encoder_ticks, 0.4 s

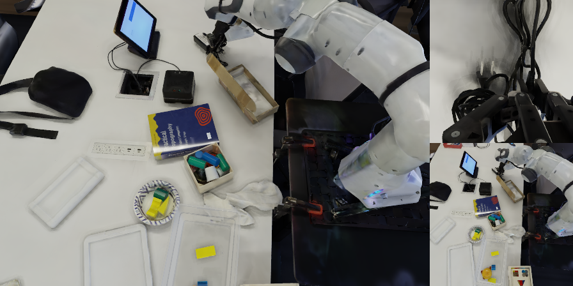R joints -43 86 -28 -47 60 131 -33, 476 -635 49, 33 2 -94, 74 61 27, 16. Camera 416 327 933, 2 -48 -88, -100 -7 2
1557,3028,1728,1515,2732,3538,1673,16

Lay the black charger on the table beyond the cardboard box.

1549,3037,1731,1536,2702,3528,1698,0
